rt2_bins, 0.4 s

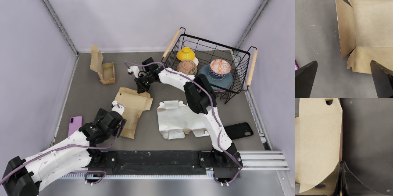R 389 106 38, 1 74 -67, 93 -26 -27, 2. L 173 251 61, 66 7 -75, -32 -88 -36, 90. Camera -109 19 850, 48 3 -87, 0 -100 -4

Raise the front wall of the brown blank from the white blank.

0 128 128 128 128 128 128 255 128 127 119 125 127 128 3
